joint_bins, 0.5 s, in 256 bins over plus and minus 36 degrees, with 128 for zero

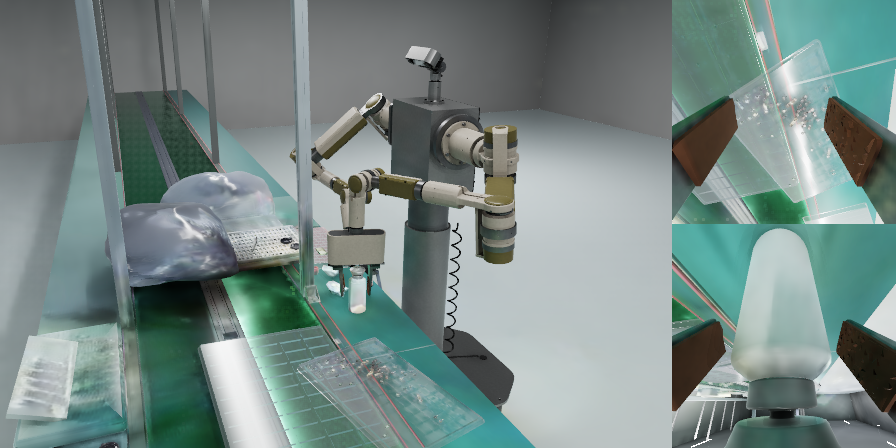R joints -44 76 -107 -141 -56 14, 292 90 93, 8 59 -80, -99 16 2, 83. L joints 6 35 -118 -84 87 42, 401 341 208, 0 0 -100, -97 25 -1, 66. Camera 944 1678 924, -32 -88 -34, -94 34 0

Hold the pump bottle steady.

109 108 130 117 179 107 255 128 128 128 128 128 128 200
